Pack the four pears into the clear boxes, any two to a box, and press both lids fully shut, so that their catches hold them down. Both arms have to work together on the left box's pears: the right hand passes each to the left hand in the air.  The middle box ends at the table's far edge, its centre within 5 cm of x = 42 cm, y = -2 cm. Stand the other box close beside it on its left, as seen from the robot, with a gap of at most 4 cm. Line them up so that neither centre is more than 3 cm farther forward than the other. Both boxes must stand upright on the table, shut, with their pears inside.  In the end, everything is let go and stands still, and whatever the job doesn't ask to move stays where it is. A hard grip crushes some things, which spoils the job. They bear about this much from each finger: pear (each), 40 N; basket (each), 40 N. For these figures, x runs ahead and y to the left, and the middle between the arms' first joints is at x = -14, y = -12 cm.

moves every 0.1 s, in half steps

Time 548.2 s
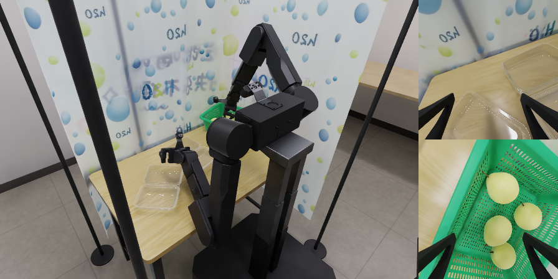C534 R525680580480595522513480597099e554561553 L450682493441540571581530550099e499698392

R503498509498490498500 L510500500496508497500
R509502520499482494500 L521502497495518495500
R511498544501478492500e540510531 L528498492492526497500
R516496555502474490500e549514538 L529498486488530498500
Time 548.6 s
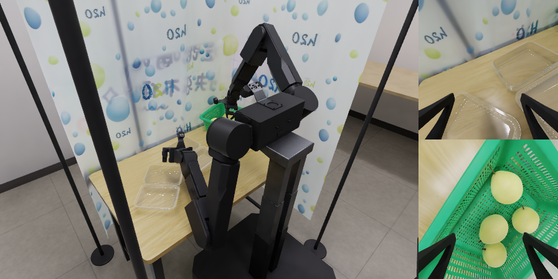C534 R527680582483597517493482598099e557562554 L455683494454544577589527537099e494695389

R509496556498476498500 L535502485486532496500
R504498553501470494500 L535502485486532496500
R510502554502470490500 L535502485486534496500
R513506557502470490500 L534502487486534496500
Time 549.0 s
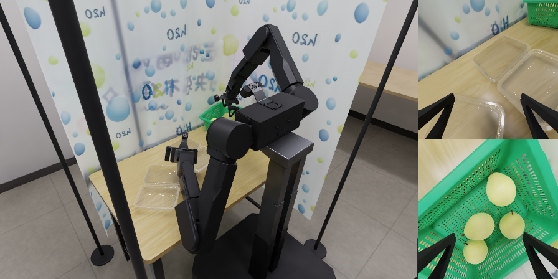C534 R526677589483598510467485593099e561563558 L464683492476553581596524513099e484688382

R515508557502472490500e512528526 L532502487486532498500
R515506557502472490500e514530529 L536500492488534496500
R510506552497472493500 L535498493488534496500
R506504554499470494500 L532502493486534496500
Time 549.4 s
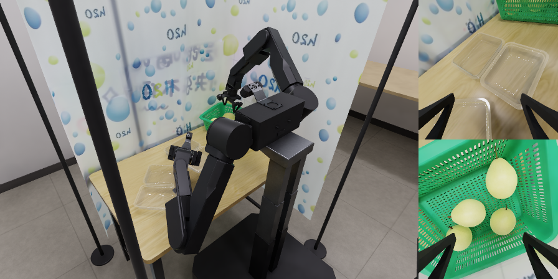C534 R530677598490599505444490582099e562567561 L472683490499560580597519487099e474680378

R503504555501470492500 L533502493489534494500
R506504552499470492500 L526506492486532496500
R504504549499468492500 L528508490486532496500
R502504549501468492500 L528508492486534496500
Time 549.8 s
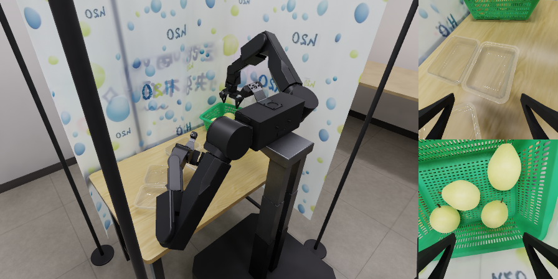C534 R532676607495600502424495565099e561572563 L481684489522565573592512462099e465674380

R501506543501472494500 L528514492487532494494
R499508532499478494500 L521516493488526496494
R499508520499486494500 L515516492490518496489
R494510511501490496500e497516508 L511514496492516499489
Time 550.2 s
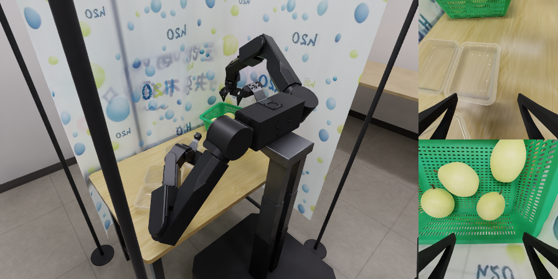C534 R533675612499600501416499554099e559575565 L487686488536568564584506446087e459672383

R497510506501492496500e501512506 L507514495492514497489
R495512503498496500500 L505514497492512497489
R509514507500496498500 L503514494492510499489
R507514507 L503510494496508499489
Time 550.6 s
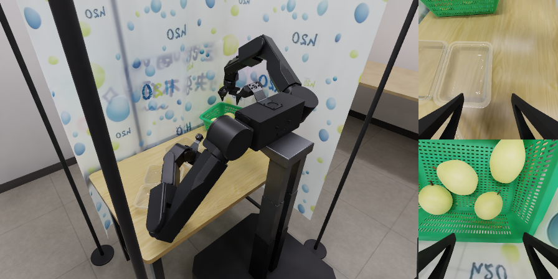C534 R531674613499600501413499550099e559575565 L489688488542569558579503439069e457671386

R508514503 L503510494496508499489
R510514502 L505514495494510499489
R510514504 L501508496494506499489
R510514502 L496504499496502499489
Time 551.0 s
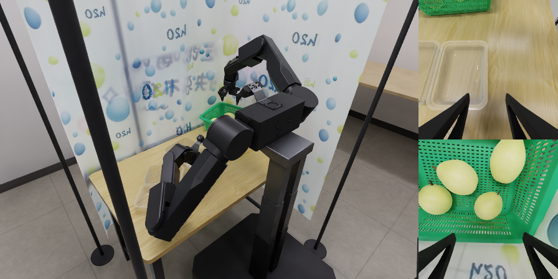C534 R532675613499600501413499550099e559576565 L490689487546570555576501435051e456671387

R508512501 L496502497498500500491
R506506503 L494502497498500500495
R504502503 L496502497
L494502497
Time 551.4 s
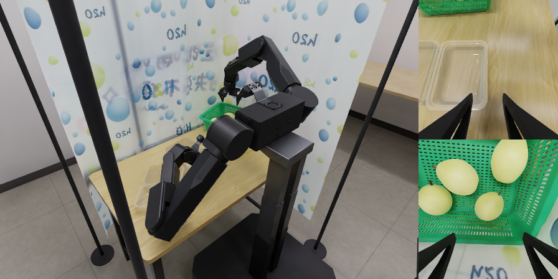C534 R532676613499600500413499550099e559576565 L490690487546570554576501435044e456671387

L496500497
hold
hold
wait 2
L505518509
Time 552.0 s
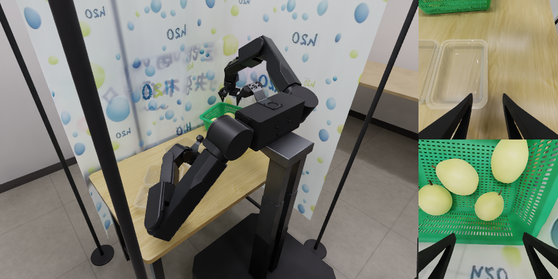C534 R532676613499600500413499550099e559576565 L490690487546571554576501435044e456671387

L511538518
L518556527500496500500
L529560533503496494500
L533554523499500492500
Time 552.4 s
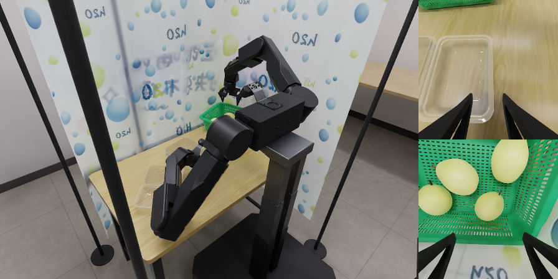C534 R532676613499600500413499550099e559576565 L491699492544571555577503436044e459677391

L524550514497500495500
L517534511
L517524507
L516516501499498496494
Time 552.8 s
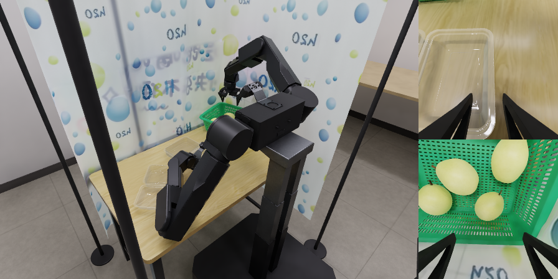C534 R532676613499600500413499550099e559576565 L492704494544571555576502436043e462680392

L514510500499498496494
L514508500499500496489
L514504502501500496489
L514504502500500498489
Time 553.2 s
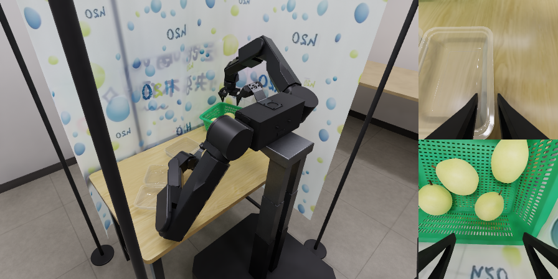C534 R532676613499600500413499550099e559576565 L493705493544571555577502436027e462680392

L514504502500500498489
L512504502500500498489
L506504499500500498489
L502500500500500500492
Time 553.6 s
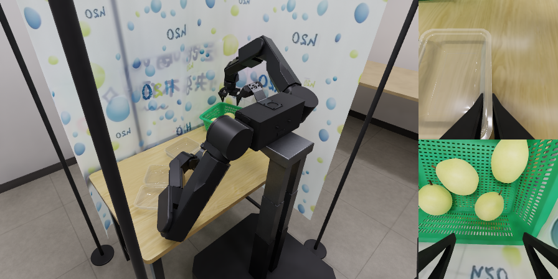C534 R532676613499600500413499550099e559576565 L494705494545570555577501436012e463681392

L500502500500500500493
L500500500500500500495
L500500500500500500495
L516500499500498500504
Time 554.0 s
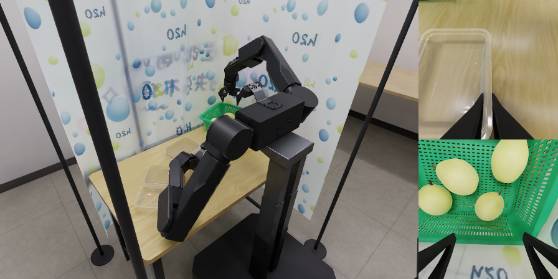C534 R532676613499600500413499550099e559576565 L494705494545571555577501436012e464682392

L533500499500494500500
L551502496500494498500
L556500495500496498500
L547500495
